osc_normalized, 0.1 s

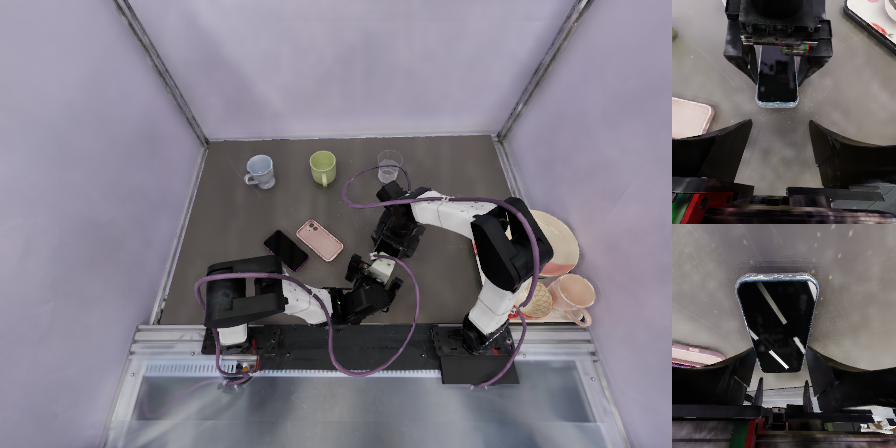R 262 -109 26, 13 3 -99, -50 -86 -9, 75. L 176 -68 46, 80 -46 -39, -52 -85 -4, 89. Camera -110 17 857, 48 4 -87, 1 -100 -4

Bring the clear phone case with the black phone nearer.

[0.000, 0.000, 0.000, 0.000, 0.000, 0.000, -0.33, 0.000, 0.000, 0.000, 0.000, 0.000, 0.000, -1.00]
